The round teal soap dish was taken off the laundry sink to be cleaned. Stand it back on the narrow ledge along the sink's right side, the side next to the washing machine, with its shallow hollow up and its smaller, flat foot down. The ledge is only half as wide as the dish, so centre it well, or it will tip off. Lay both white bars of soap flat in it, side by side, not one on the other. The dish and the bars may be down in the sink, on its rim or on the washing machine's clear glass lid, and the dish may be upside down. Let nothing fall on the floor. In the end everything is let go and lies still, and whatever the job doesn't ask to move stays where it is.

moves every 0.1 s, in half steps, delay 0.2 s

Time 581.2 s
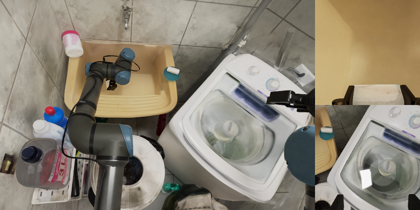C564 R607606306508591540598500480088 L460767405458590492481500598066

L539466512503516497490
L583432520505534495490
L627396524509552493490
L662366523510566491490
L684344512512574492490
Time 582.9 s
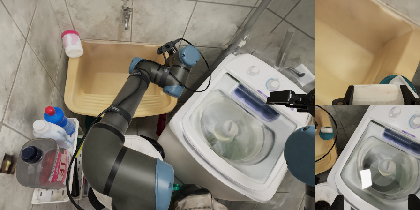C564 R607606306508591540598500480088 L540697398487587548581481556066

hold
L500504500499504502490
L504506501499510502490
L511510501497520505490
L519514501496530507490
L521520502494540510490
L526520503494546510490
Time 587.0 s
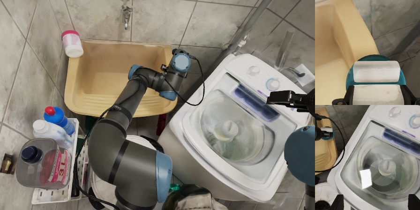C564 R607606306508591540598500480088 L555714402512588546596502471066

hold
L500504500
L501500502
L501502502
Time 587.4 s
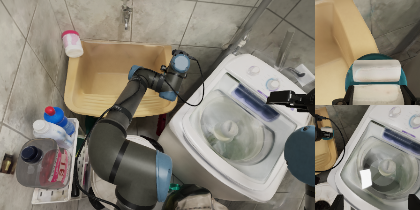C564 R607606306508591540598500480088 L555715402512588546596502471066

L498504501
L498504501
hold
hold
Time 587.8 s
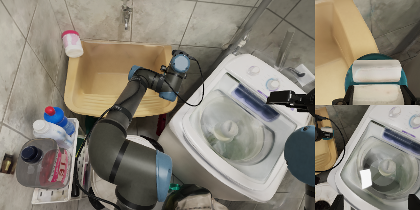C564 R607606306508591540598500480088 L555716402512588546596502471066

hold
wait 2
L500500500500500500522
L500500500500500500522
L500500500500500500522
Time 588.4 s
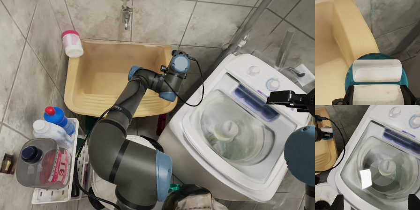C564 R607606306508591540598500480088 L555716402512588546596502472066

L500500500500500500514
hold
hold
hold
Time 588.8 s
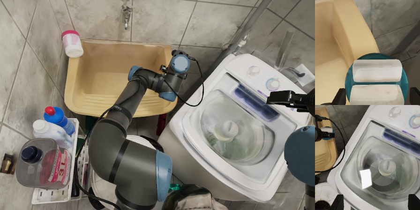C564 R607606306508591540598500480088 L555716402512588546596502472088

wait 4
L500488500
L500476500
L499466498
L500456500
L500458500
L500458500
L500462500
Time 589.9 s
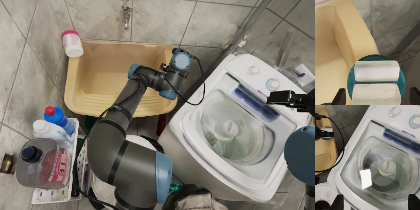C564 R607606306508591540598500480088 L555710401512588546596502471088

L500472500
L501484502
L501490502
L501490502
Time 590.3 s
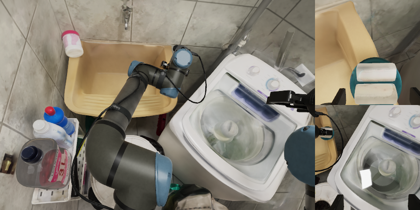C564 R607606306508591540598500480088 L555707401512588546596502471088

L500494500
L500492500
L500494500
hold
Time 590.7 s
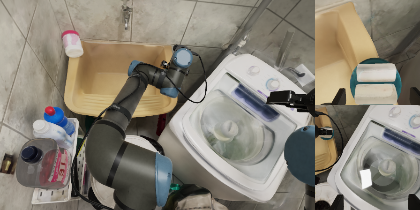C564 R607606306508591540598500480088 L555706401512588546596502471088

hold
hold
L502480485
L505434445
L505384393
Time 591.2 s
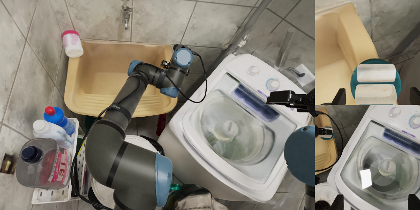C564 R607606306508591540598500480088 L555705401512588546596502471088

L502358354
L495368352
L494408390
L497460447
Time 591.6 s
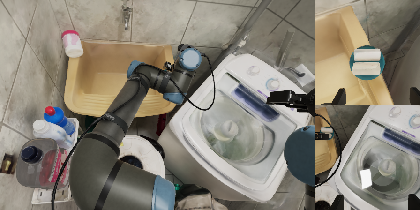C564 R607606306508591540598500480088 L555682379512588546596502471088

L500492485
hold
hold
hold
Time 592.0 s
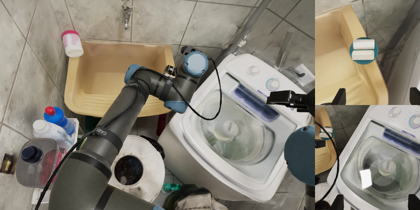C564 R607606306508591540598500480088 L554677372512588546596502471088

hold
hold
hold
hold
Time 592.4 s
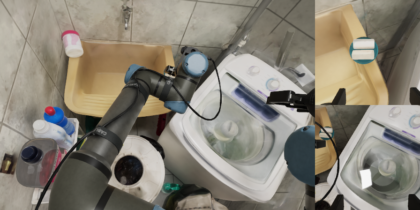C564 R607606306508591540598500480088 L554677372512588547596502471088

hold
hold
hold
hold
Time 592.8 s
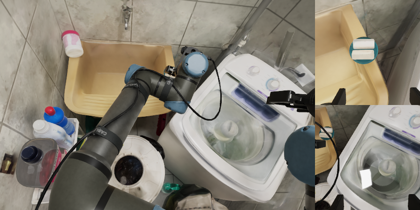C564 R607606306508591540598500480088 L554677372512588547596502472088

hold
hold
hold
hold
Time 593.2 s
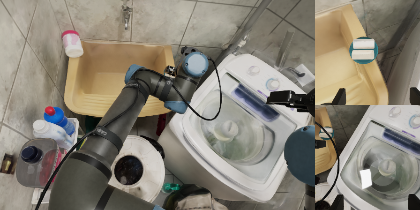C564 R607606306508591540598500480088 L554677372512588547596502472088

done
